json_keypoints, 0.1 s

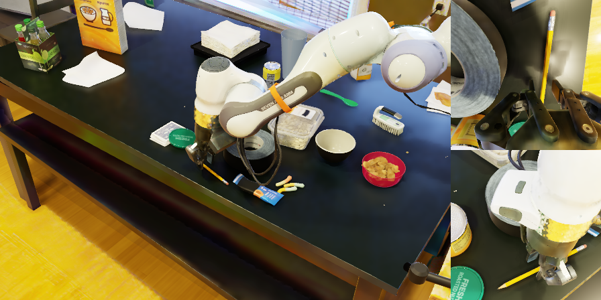R 783 176 18, 14 -4 -99, 25 97 0, 35. Camera 116 1073 940, 44 -65 -62, -83 -56 0
{"arm": {"points": [766.0, 180.9, 136.5, 776.3, 149.6, 17.9, 790.0, 202.4, 17.7]}}

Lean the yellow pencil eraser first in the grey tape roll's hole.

{"arm": {"points": [771.6, 182.4, 126.2, 783.2, 152.0, 7.6, 797.6, 203.9, 7.9]}}
